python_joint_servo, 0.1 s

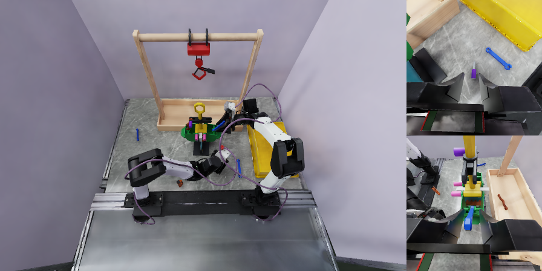R joints 10 95 69 -24 -70 -46, 335 -86 217, 3 97 -25, 100 -4 -2, 40. L joints -73 104 48 23 -23 -13, 194 -105 70, 61 -62 -49, -72 -69 -3, 42. Camera -184 0 968, 53 -1 -85, -1 -100 0
right.servo_j([0.182, 1.652, 1.204, -0.422, -1.223, -0.810])
right.gripper.move(0.040)
left.servo_j([-1.282, 1.813, 0.841, 0.402, -0.406, -0.226])
left.gripper.move(0.042)

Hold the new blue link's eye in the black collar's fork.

right.servo_j([0.174, 1.638, 1.213, -0.443, -1.229, -0.818])
left.servo_j([-1.276, 1.836, 0.833, 0.464, -0.374, -0.217])
